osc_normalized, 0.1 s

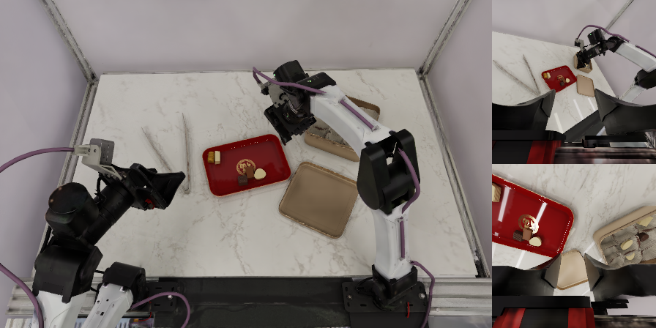R 411 -93 113, 32 18 -93, 60 -80 5, 50. L 183 194 312, 85 -51 -13, -38 -78 50, 87. Camera -169 7 955, 50 3 -86, 0 -100 -3

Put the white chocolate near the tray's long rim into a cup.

[-0.046, 0.071, -0.041, -0.016, 0.027, 0.066, -0.14, 0.000, 0.000, 0.000, 0.000, 0.000, 0.000, -1.00]
